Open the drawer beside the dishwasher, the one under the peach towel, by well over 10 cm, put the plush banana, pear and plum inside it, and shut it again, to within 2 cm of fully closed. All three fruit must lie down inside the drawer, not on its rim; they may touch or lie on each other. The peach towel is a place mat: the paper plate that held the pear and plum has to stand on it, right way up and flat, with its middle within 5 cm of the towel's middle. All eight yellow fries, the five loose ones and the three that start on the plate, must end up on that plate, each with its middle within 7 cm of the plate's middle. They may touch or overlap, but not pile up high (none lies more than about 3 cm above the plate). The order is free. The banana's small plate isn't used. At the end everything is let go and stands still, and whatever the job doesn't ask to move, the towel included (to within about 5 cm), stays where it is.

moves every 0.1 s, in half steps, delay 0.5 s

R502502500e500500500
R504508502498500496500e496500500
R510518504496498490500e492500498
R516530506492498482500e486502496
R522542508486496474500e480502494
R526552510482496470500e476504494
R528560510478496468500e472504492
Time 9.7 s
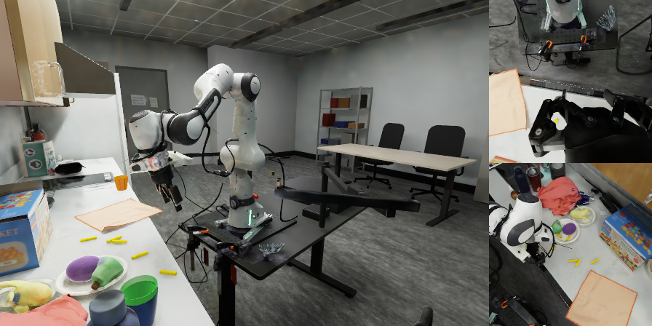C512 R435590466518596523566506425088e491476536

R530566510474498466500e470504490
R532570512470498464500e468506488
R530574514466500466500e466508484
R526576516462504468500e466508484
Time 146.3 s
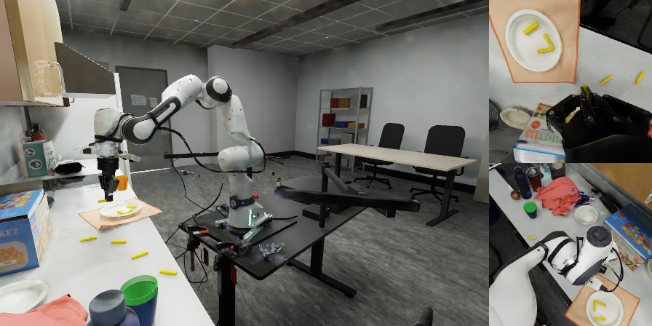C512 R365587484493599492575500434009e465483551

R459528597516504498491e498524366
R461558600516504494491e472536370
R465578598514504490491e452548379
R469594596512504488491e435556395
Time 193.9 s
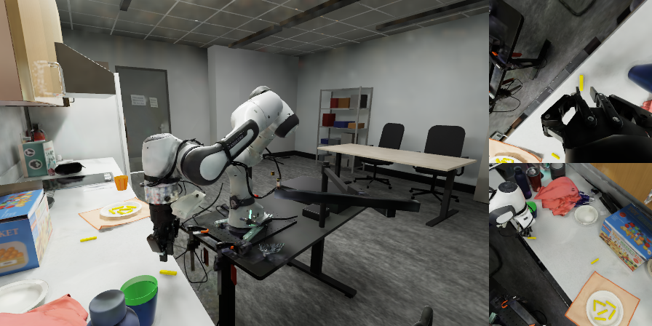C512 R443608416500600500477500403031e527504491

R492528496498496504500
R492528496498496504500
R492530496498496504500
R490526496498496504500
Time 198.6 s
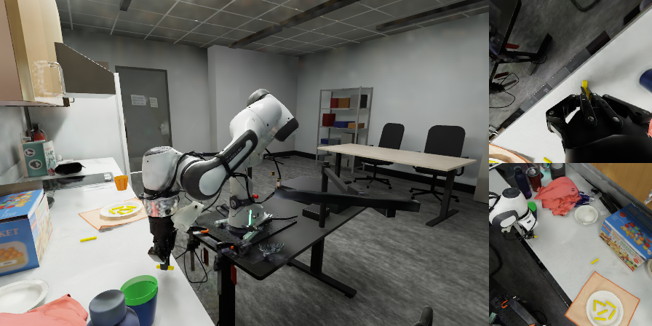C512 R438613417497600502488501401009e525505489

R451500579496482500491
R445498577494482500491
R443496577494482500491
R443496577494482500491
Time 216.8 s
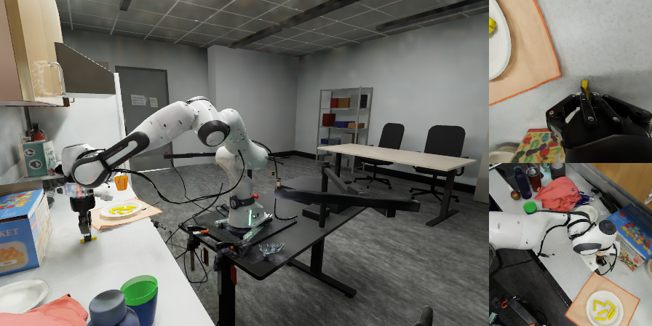C512 R354620464500600499545500411009e464511486

R505428552498528498491
R507444568496528498491
R511468582496528498491
R517484588498526496491
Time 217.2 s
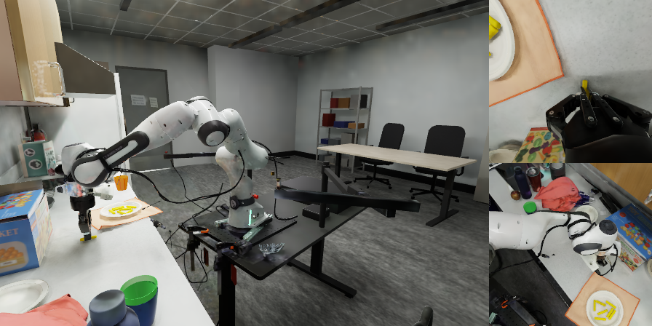C512 R353619465499600500544501410009e464511486

R519492590498524498491
R517494588498524498491
R513492588498524500491
R509490586496524502491
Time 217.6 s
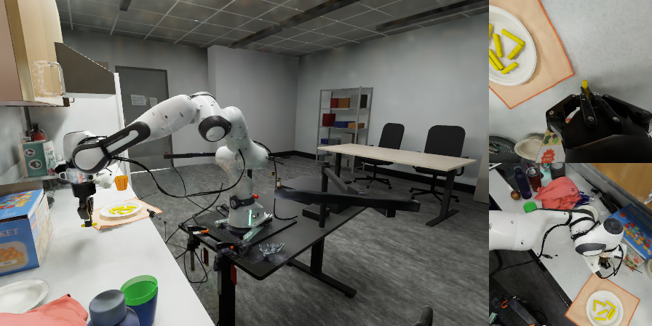C512 R352609473498600501533501405009e466507489

R505490588496524502491
R505490588496524502491
R501490586496524502491
R499492558496518504491
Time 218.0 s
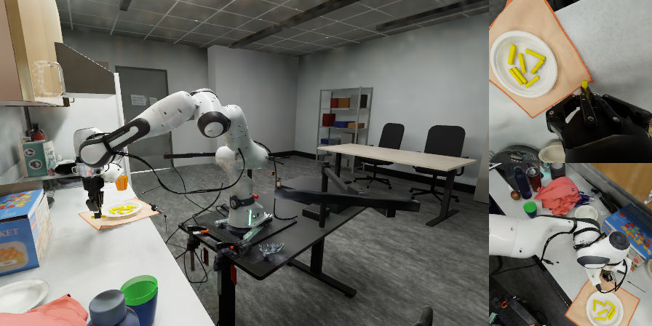C512 R353608490501600501520501402009e466503492

R497502548496516504491
R496512540496516504491
R496518538496514504491
R494518536496514504491
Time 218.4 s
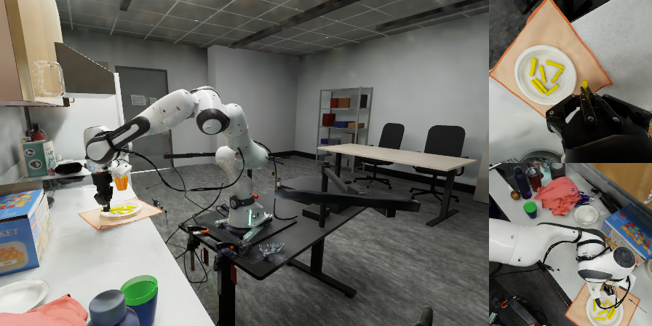C512 R354607504501600502509502400009e465501495

R490514526496512506491
R488516510494508506491
R486518498494506506491
R486522492494504506491
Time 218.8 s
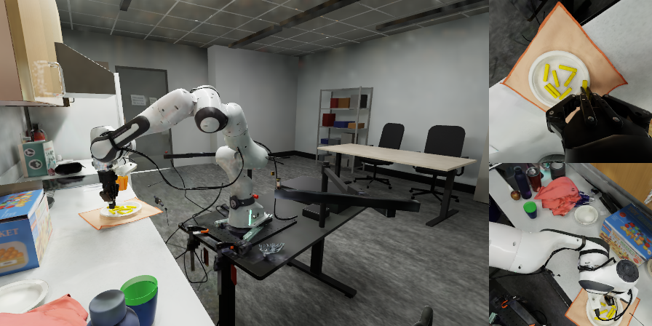C512 R355608513502600502503502400009e464500497

R486524492496504506491
R486524494496504506491
R484524496496502504491
R484520498496502504491
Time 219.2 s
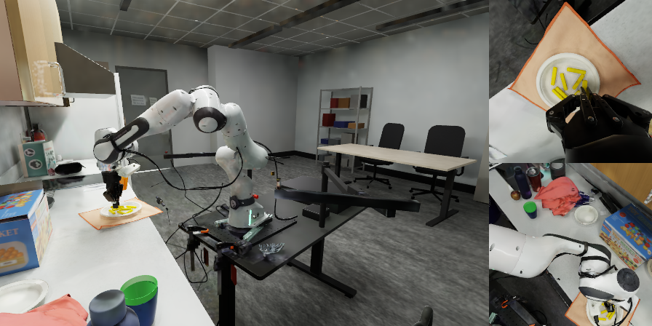C512 R355610517502600502499502400009e463500497

R482514498496502506491
R480510498496502506491
R480506496498500506491
R482506496498500506491
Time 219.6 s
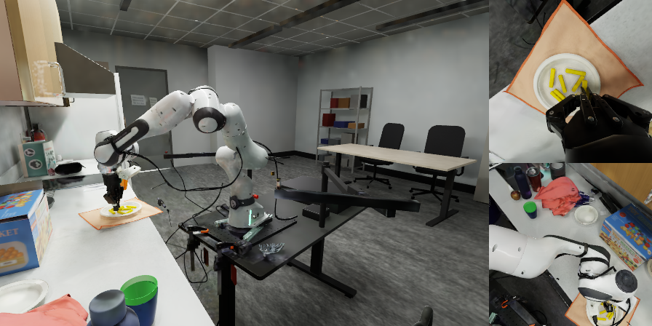C512 R356613517502600501498501400009e463501497

R482506496498500506491
R484506496
R490504500
R492500500
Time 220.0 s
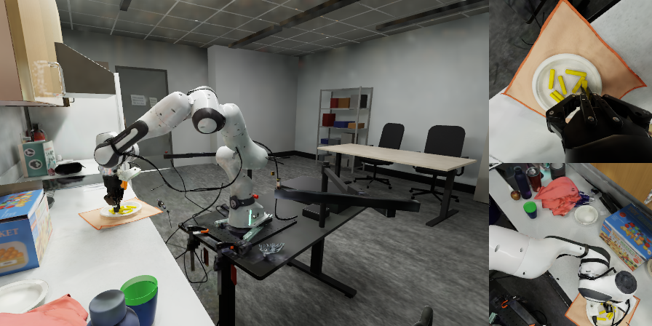C512 R356615517502600501498501400009e462501497

R496498498
R496496498
R498498496
R498498498
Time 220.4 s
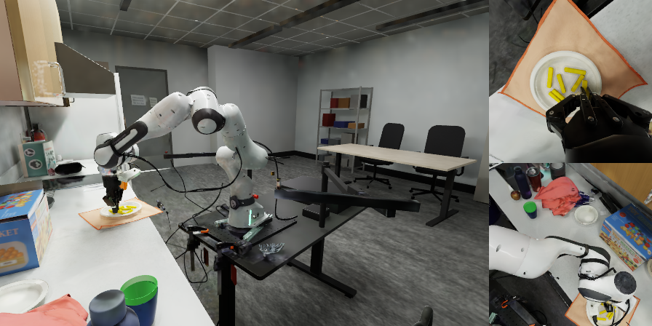C512 R354615517500600500498500400009e462501497

hold
hold
hold
hold
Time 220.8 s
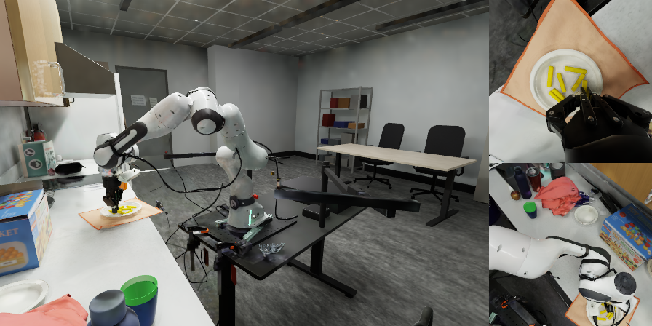C512 R353615517499600500498500400009e461502497

R502500500500500498514
R502500500500500498512
R502500500500500498512
hold
hold
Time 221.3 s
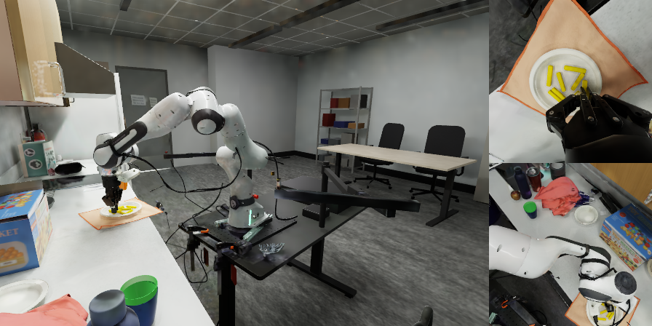C512 R353615516499600500498500400009e461502497

hold
hold
hold
hold
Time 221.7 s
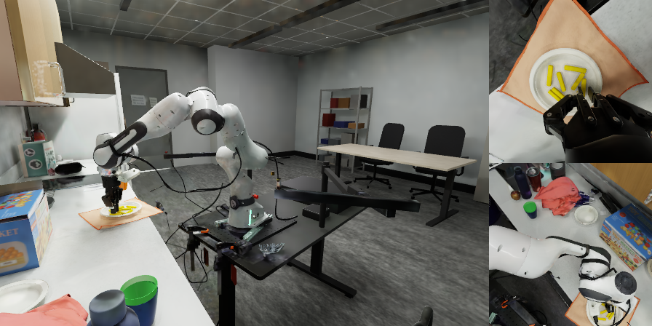C512 R353615517499600500498500400021e461502497

hold
hold
R500486502
R500472502
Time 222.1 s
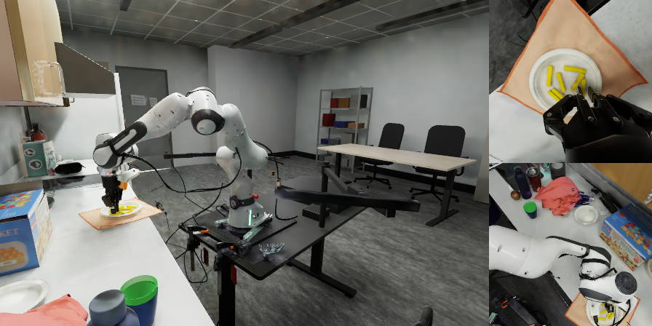C512 R353615516500600500498500400021e461502497

R496432520500500500526
R492398540500500500526
R487386562500502500540
R487388572496502500540
R495422552496502500540
R502456528496500500537
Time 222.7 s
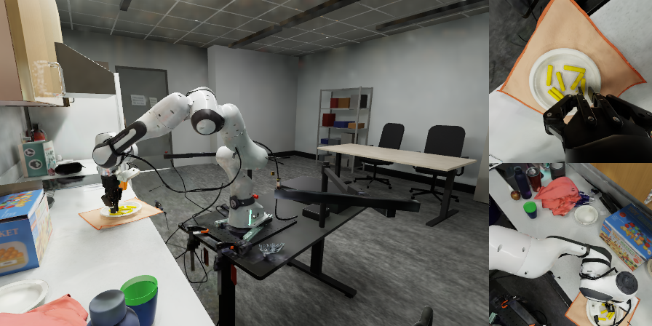C512 R353614517500600500498500400023e461501497

R508482506496498500529
R510494496498496500520
R510498494500496498511
R510498494
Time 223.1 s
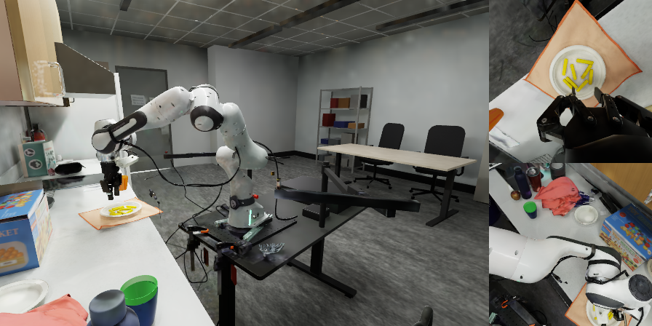C512 R349600526499600502497502400055e462499500

R510498492
R508496492
R506496494
R506498498
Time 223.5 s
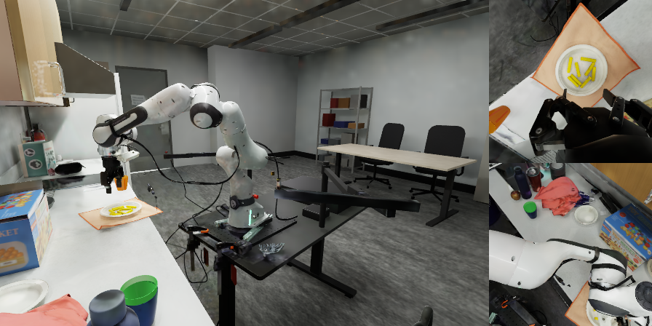C512 R349596529499600500497500400088e462497503

R504500502
R504502502
R502502502
hold
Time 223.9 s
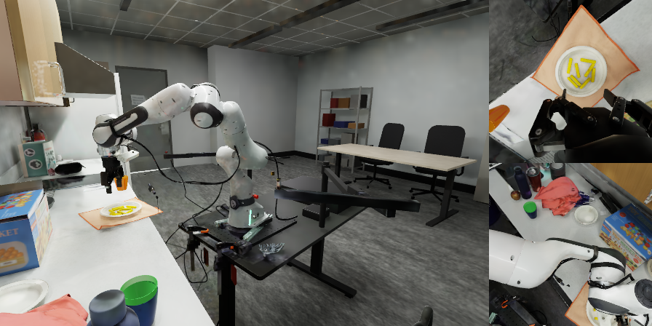C512 R349596528500600501498501400088e462497503

hold
hold
hold
hold
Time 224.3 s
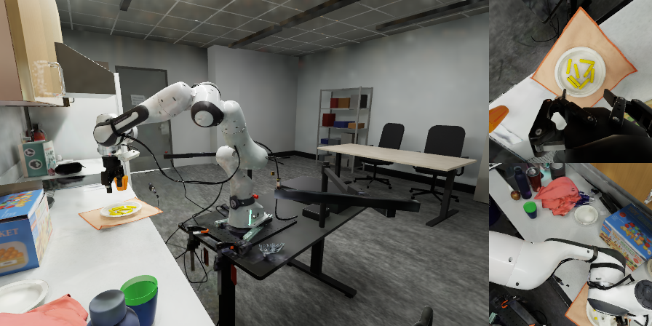C512 R350596528500600500498500400088e462496504

hold
hold
hold
hold
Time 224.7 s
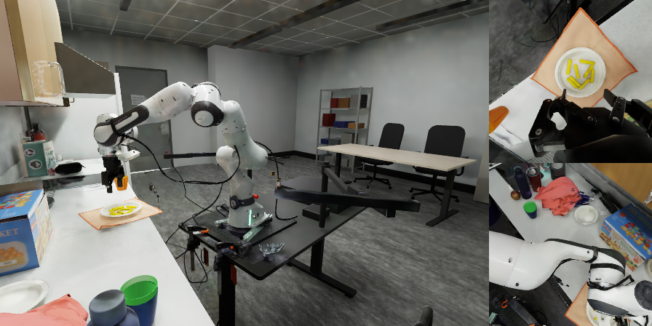C512 R350596528500600500498500400088e462496504

hold
hold
hold
hold
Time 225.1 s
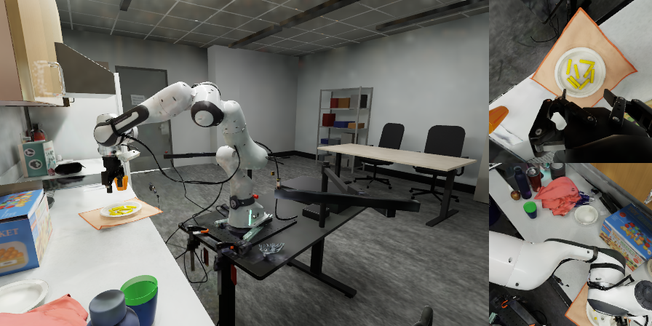C512 R350596528500600500498500400088e462496504

hold
hold
hold
hold
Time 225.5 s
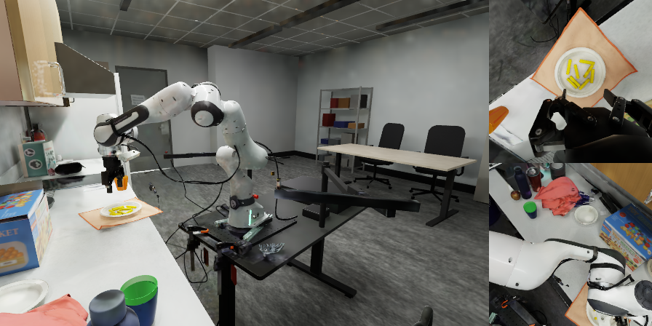C512 R350596528500600500498500400088e462496504

done
